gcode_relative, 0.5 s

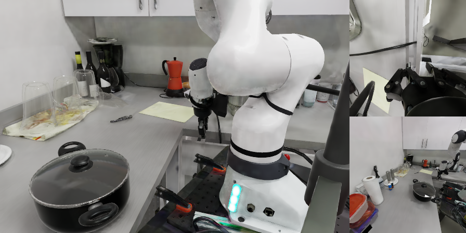R 315 -369 13, 5 -31 -95, -33 89 -31, 54. Camera -123 498 491, 52 -76 -38, -82 -57 0

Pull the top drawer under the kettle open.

G91 G1 X-0.2 Y-1.3 Z-34.6 A0.0 B-0.1 C0.0 S53.9
